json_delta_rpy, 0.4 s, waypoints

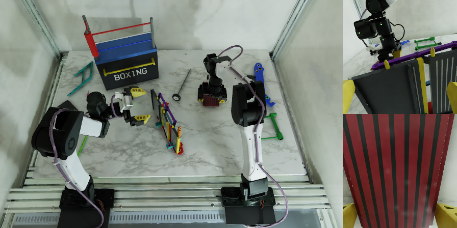R 440 -206 18, -3 -1 -100, -9 -100 1, 75. L 319 85 173, 18 -98 1, -96 -18 -21, 92. Camera -170 -5 946, 50 -1 -87, -1 -100 1

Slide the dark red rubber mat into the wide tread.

{"right": {"position": {"x": -11.5, "y": 2.8, "z": 41.2}, "rotation": {"roll": 0.1, "pitch": -1.5, "yaw": -0.5}, "grip": 0.37}, "left": {"position": {"x": 0.4, "y": 0.1, "z": -0.7}, "rotation": {"roll": 0.1, "pitch": 0.1, "yaw": 0.2}, "grip": 1.00}}
